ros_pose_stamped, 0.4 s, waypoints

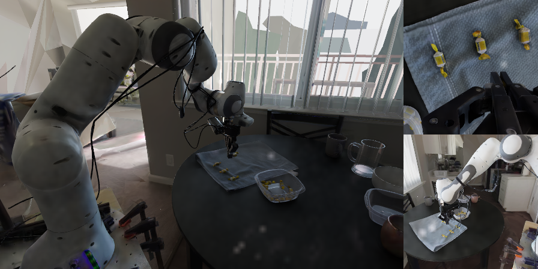R 645 153 89, -3 2 -100, 40 92 1, 7. Camera 35 -514 601, 51 75 -41, 82 -57 -1
pose: {position: {x: 0.6451, y: 0.1526, z: 0.0890}, orientation: {x: -0.202, y: -0.979, z: -0.007, w: 0.016}}
gripper: {position: 0.0069}

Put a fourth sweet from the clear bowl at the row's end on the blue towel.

pose: {position: {x: 0.6157, y: 0.2739, z: 0.0783}, orientation: {x: -0.293, y: -0.956, z: -0.001, w: 0.004}}
gripper: {position: 0.0000}
